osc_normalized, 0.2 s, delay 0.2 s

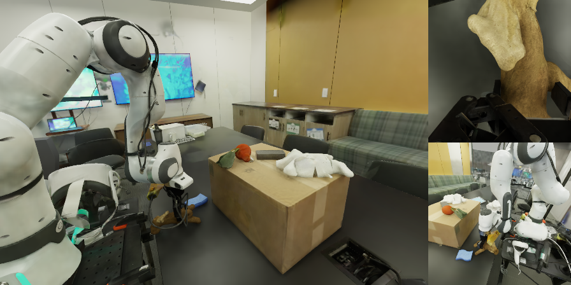R 347 243 53, 0 1 -100, 22 98 1, 62. Camera 281 -444 596, 34 89 -30, 92 -37 -7

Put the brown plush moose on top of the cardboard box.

[-0.004, -0.004, -0.003, -0.008, -0.003, -0.004, 0.81]
